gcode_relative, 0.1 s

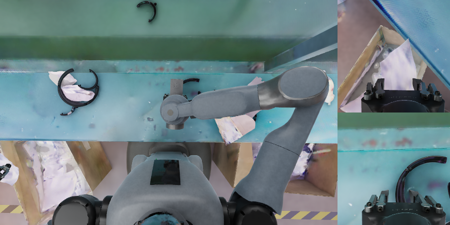R 311 -32 22, 16 -1 -99, -4 -100 0, 44. L 5 660 92, 17 18 -97, 75 -66 1, 58. Camera 286 -14 1066, -4 1 -100, 0 -100 -1

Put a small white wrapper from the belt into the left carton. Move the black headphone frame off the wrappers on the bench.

T1 G91 G1 X0.0 Y0.0 Z0.0 A0.0 B0.0 C0.0 S45.1
T2 G91 G1 X-5.3 Y5.1 Z-12.4 A0.0 B0.0 C0.0 S16.0
